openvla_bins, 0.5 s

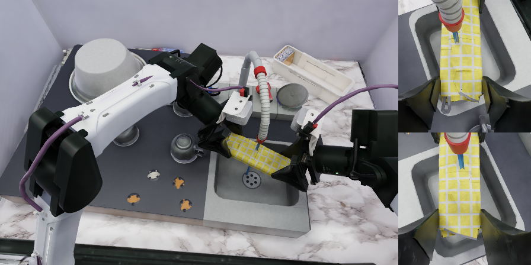R 188 71 584, -77 -5 64, 46 -74 49, 57. L 82 22 610, 76 61 23, -47 75 -47, 58. Camera 695, 0 -52 -85

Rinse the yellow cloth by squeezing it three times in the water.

119 123 127 145 101 143 48 137 135 128 118 147 117 48
